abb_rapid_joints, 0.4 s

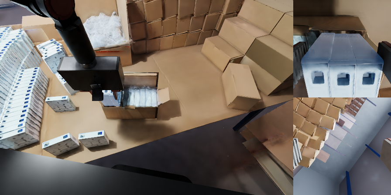R joints 96 62 -109 -95 59 -53 -37, 434 -444 467, 77 63 -11, -27 47 84, 70. L joints -85 100 69 -116 -4 -47 -30, 371 186 173, 17 2 -99, -17 98 -1, 59. Torso joints 430. Base. Head 10 52. Camera 105 9 539, 61 9 -79, 16 -99 1
T_ROB_R: MoveAbsJ [96.3,62.1,-109.3,-95.4,59.4,-52.9,-37.1], vmax, fine, tool0;
T_ROB_R: g_MoveTo 70.0;
T_ROB_L: MoveAbsJ [-85.5,100.1,68.9,-116.3,-3.8,-47.4,-30.3], vmax, fine, tool0;
T_ROB_L: g_MoveTo 58.7;
Set_torso [429.5];
Set_base [0.0,0.0,0.0];
Set_head [9.9,52.0];

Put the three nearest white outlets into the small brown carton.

T_ROB_L: MoveAbsJ [-85.6,100.5,68.5,-117.6,-3.9,-45.7,-30.7], vmax, fine, tool0;
T_ROB_L: g_MoveTo 18.7;
Set_base [-0.1,-0.2,0.0];
Set_head [9.9,51.9];
